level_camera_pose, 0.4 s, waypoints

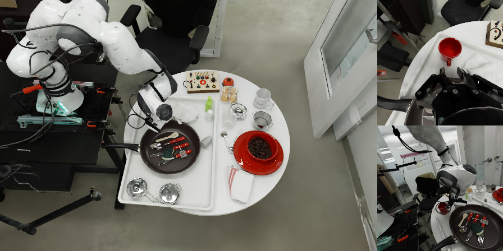R -162 1176 783, -20 83 52, 94 1 33, 45. Camera 1284, 0 85 52, 100 0 0
R460794446480583552594501533045

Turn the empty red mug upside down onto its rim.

R460793447483582555596500529045
